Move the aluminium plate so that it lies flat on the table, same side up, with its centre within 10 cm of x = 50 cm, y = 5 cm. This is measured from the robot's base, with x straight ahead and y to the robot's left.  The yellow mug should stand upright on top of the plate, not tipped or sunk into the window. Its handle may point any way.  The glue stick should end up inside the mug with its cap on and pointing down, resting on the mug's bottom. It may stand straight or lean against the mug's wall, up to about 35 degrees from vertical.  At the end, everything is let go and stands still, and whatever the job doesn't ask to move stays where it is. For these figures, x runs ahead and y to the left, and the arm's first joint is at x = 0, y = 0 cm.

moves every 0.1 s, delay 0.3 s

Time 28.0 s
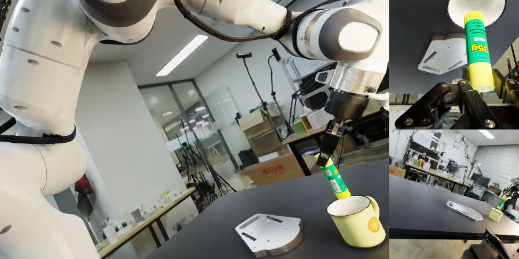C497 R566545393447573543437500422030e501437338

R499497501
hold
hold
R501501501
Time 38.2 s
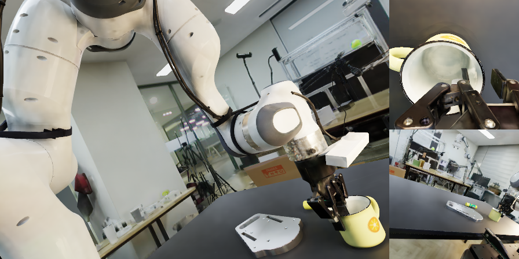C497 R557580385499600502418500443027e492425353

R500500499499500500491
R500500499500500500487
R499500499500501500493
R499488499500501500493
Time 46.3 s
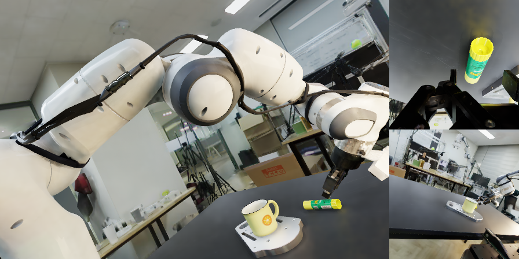C497 R580582436460572557418500443058e512476353

hold
hold
hold
hold
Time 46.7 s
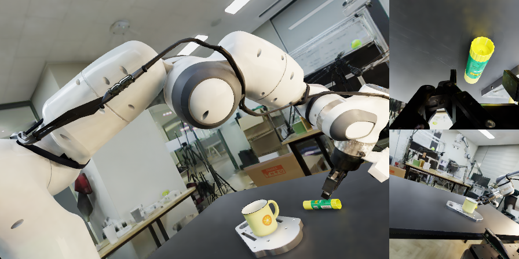C497 R579583437459571557418500442058e512477354

hold
R496507502
R493514505
R491522506
R492527506
R496528505
R501527503
R505520501
R507514500
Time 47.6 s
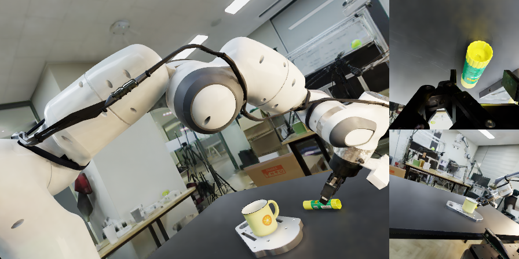C497 R576587438457570557419499441058e512479354

R507509500499501497492
R507506500499500497492
R506505500498500498484
R505505500498500498490
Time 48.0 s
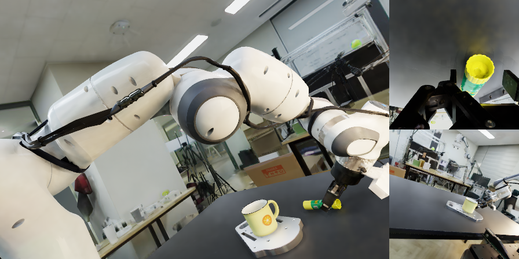C497 R575592439457569558419499441057e512483355

R503505500498500498482
R502504500499501499490
R501503499499501499482
R501502499500501500489
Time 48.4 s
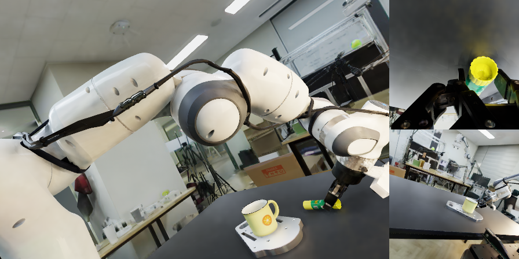C497 R576592439458570558419500441037e512484356

R501491499500501500470
R501480499500501500470
R500474499500501500470
R498468498
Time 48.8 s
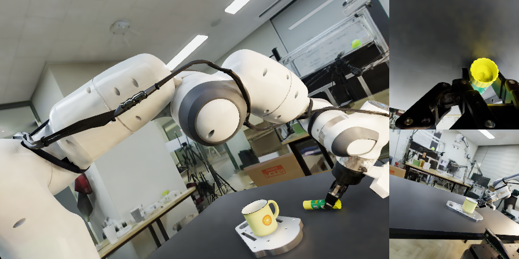C497 R576593439458570557419500441030e512483356

R494471498e501470495
R492477498e501474495
R490485496
R489490496
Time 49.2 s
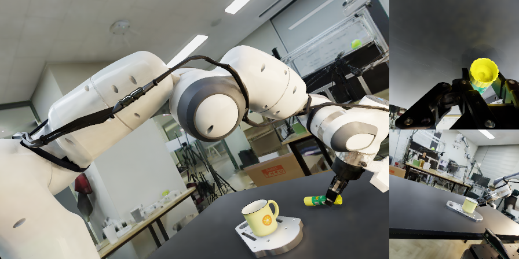C497 R579588440460571558419502442029e512481356

R488492497
R489491497
R490492498
R491494498
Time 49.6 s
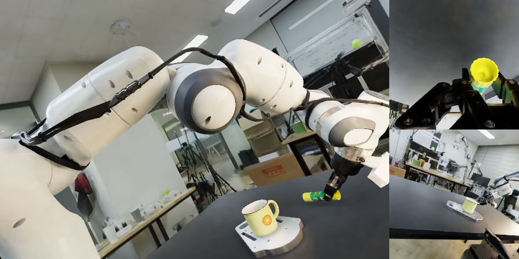C497 R579587439460571558418501443029e512479356

R492498498
R494501499
R497502500
R500502501
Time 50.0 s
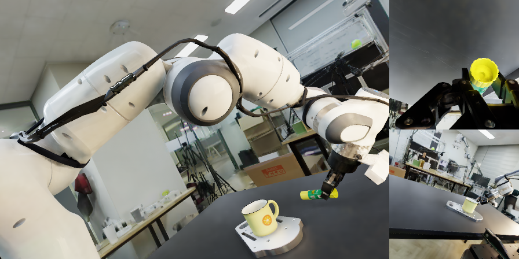C497 R577584439459571557419500442029e512476355

R501501502
R502500502
R502500502
R502500502
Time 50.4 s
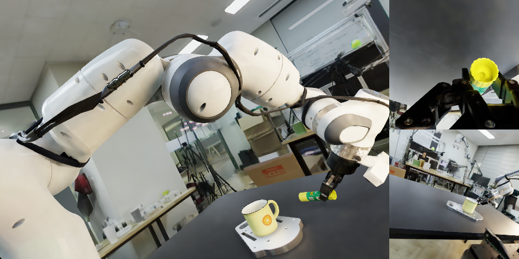C497 R576585438459571557419499442029e512475355

R502500502
R502500502
R502500502
R502500502
R502500502
R502501501
R502501501
R502501500
hold
hold
R500502501
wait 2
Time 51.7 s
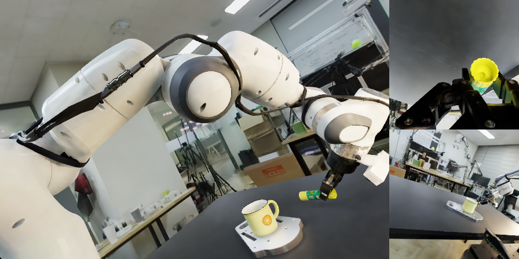C497 R576584439459571558418500442029e512475355

hold
hold
hold
hold
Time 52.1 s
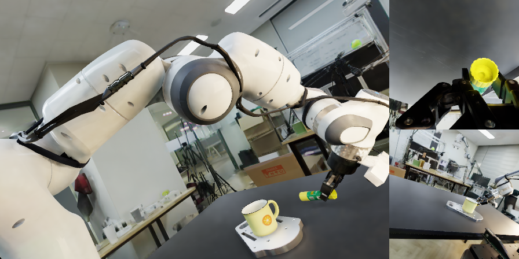C497 R577585439459570558418500442029e512475355

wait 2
R497490499498499500490
R496480499
R488460500492499495490
R479443499485499491490
R467435497476500485490
R457434493468500481490
R448439487463501478490
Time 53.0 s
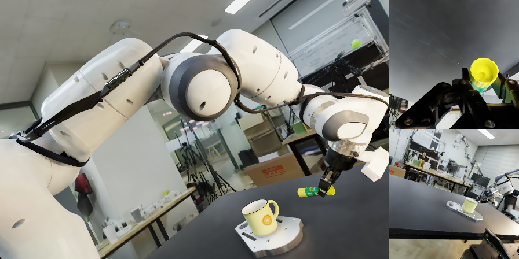C497 R577580441461571558419502442029e511470356

R444445480461502477490
R443449476462503475490
R445451474464503474490
R445453475466504474490
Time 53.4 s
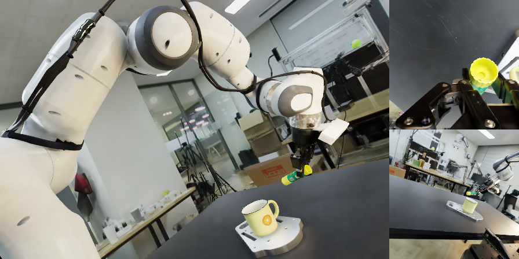C497 R568560448476591533420500439029e500442364

R446454478467504474490
R445458481469504474490
R443461482469503475490
R442469484469503475490
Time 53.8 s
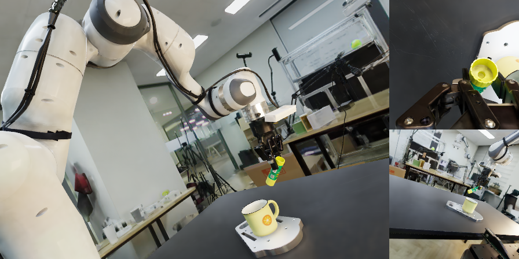C497 R553546448500600497421498439029e481422375

R442476486469503475490
R449498488472503476490
R456518490474502477490
R476539489481502482490
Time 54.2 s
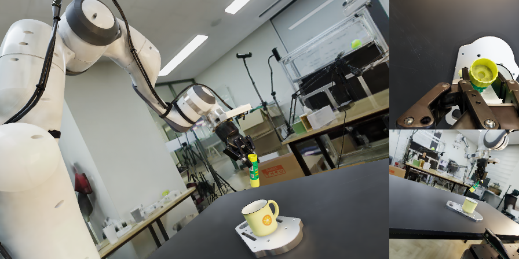C497 R534537448523591465420497440029e466415384

R492553490486502487490
R506558491492502491490
R512557493495502494490
R512551495498502496490
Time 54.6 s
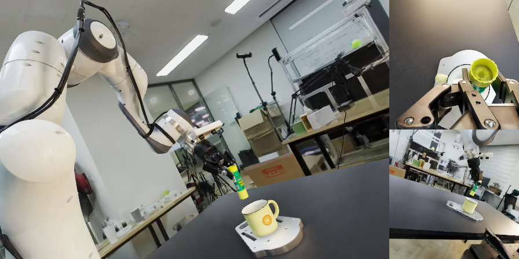C497 R520542447538576447420498440029e460419393

R510546499500501497490
R508537502501501497490
R506530502502500497490
R505518502502500497490
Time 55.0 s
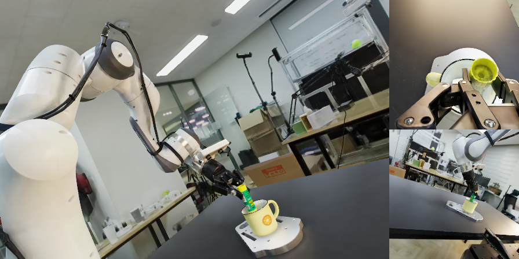C497 R521559445540571441419497441029e464428401

R505510502502500497490
R505504501502500497490
R505501501502500497490
R504501499502500498531
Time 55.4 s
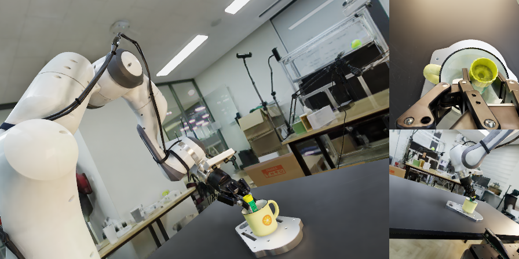C497 R521567445539570441419497442029e466434405

R503502498502500498531
R503502498501500498530
R501502498501500499522
R496493501500500499513
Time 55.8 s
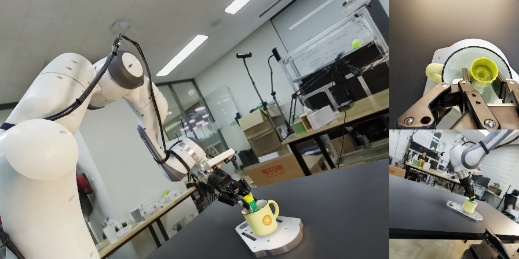C497 R522567446540571441419498442033e466435405

R492484505500500500505
R487465513500500500505
R483448519500500500505
R480441519499501501517
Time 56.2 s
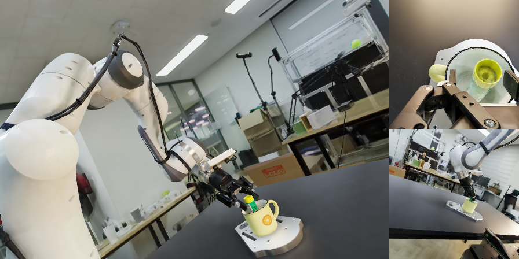C497 R523567446541570442419500442059e465434405

R479442517499501502512
R482454511498501503517
R486466506498501504508
R490480500497501504507
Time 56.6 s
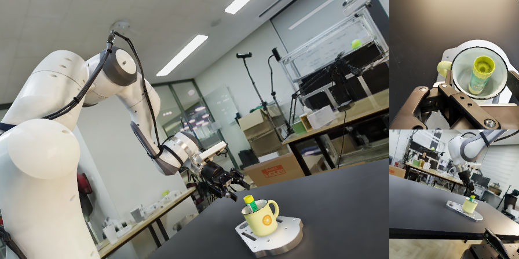C497 R520556452544570444419503441072e463430404

R492489497497502504500
R493493495497502504500
R493494496497502504500
R493494496497501504500
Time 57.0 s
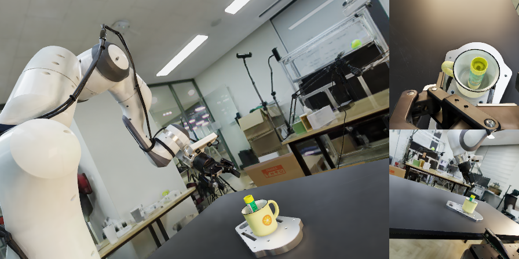C497 R517547456545570445420504441084e460427402

R493494497497501504500
R495495498498501504500
R497496499499501503500
R499497499
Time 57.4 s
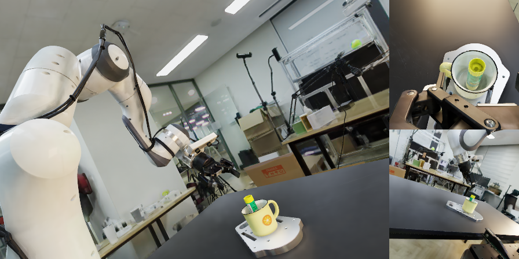C497 R517547455544570443419503441084e460426402

hold
hold
hold
hold
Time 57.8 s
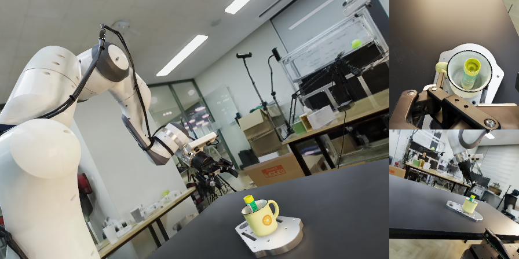C497 R515546455541570442419500442084e460426402

hold
hold
hold
hold
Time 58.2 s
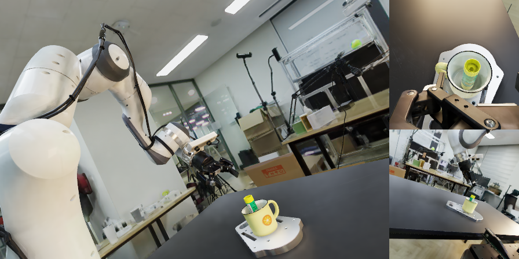C497 R516546455541570442419499442084e460426402

hold
hold
hold
hold
